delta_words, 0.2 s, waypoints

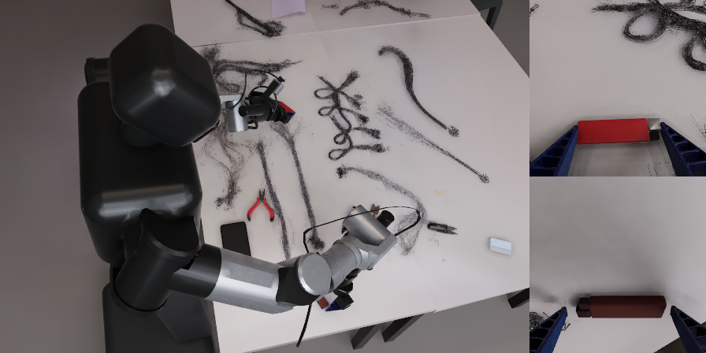R 147 1150 365, -31 93 -18, 52 1 -85, 96. L 76 1153 1057, 62 52 59, 69 0 -72, 77. Camera 1165, 0 84 55, 100 0 0

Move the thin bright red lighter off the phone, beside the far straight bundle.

R down 1 near 1 tipaway 0 close 31 L left 1 tipaway 0 open 21
